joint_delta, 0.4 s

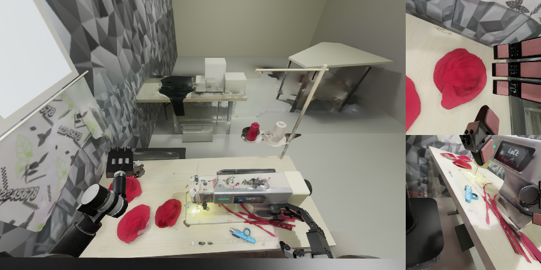R joints 60 -79 -93 -80 20 -41 41, 313 -311 134, 62 71 33, 67 -26 -70, 106, tips -33 87 165, 48 196 215, 46 221 189, 34 245 163. L joints 60 77 123 86 46 -55 130, 624 392 143, 64 -44 -63, -44 -88 17, 42, tips -22 -99 157, -31 -140 156, -36 -161 132, -36 -179 105. Torso joints 14. Base. Camera 107 0 884, 73 1 -68, 0 -100 -1

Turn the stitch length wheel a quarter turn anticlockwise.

R493472513487455500403499t500500500i506498498m504499498r500500500 L500500500500500500500499t500500500i500500500m500500500r500500500 B500500497
